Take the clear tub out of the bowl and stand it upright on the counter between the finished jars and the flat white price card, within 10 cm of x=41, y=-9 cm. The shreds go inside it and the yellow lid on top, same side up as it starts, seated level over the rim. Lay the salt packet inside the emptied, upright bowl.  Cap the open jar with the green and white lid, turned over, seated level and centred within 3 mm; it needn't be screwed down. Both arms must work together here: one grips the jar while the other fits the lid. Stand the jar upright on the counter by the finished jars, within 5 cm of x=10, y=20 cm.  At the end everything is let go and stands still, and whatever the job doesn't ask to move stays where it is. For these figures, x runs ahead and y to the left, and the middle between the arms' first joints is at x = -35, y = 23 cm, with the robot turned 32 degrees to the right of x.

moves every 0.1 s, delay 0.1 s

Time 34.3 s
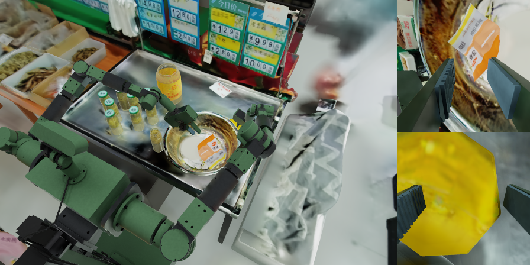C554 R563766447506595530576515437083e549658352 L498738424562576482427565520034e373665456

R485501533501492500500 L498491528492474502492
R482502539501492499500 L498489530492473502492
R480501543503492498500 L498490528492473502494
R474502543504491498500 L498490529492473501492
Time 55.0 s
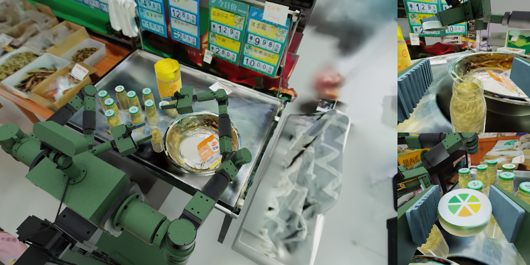C554 R454716451404527501504509600050e532715369 L438730421587501549549500413081e361709465

R499502497507496496490 Le492510501
hold
hold
hold
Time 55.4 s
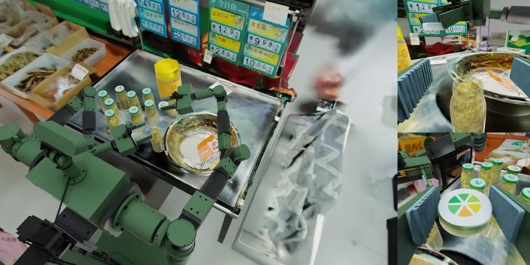C554 R453716450405531498498500600050e531711371 L438730421587501549549500413081e360711465

hold
hold
hold
hold
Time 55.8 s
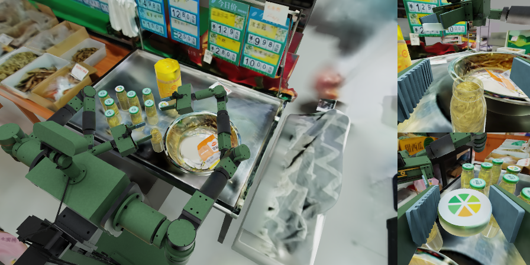C554 R453716450405531498498500600050e531711371 L438730421587501549549500413081e359712465

hold
L498517500499500501500
L496534499498500502500
L494546498498500504500
L493551498498500504500
L494545498498500504500
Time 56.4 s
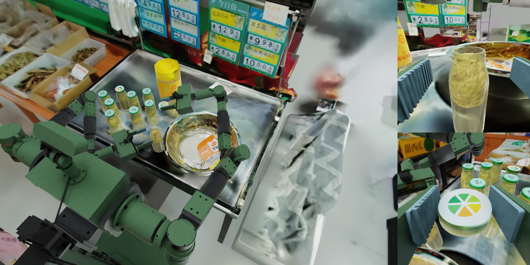C554 R453716450405531498498500600050e531712371 L436744421587505549549500413081e357719464

L495538498498500503500
L497520499
L499504500
hold
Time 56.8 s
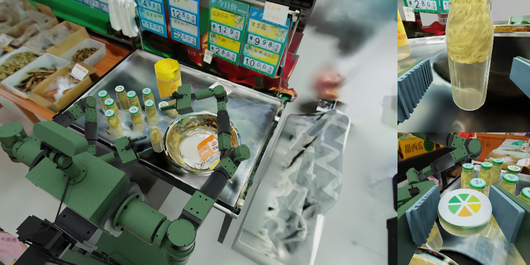C554 R453716450405531498498500600050e531712371 L434757420587509548549500413081e355726463

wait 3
L508507504498500504500
L517514508496500508500
L520513510495500509500
L520512512495500509500
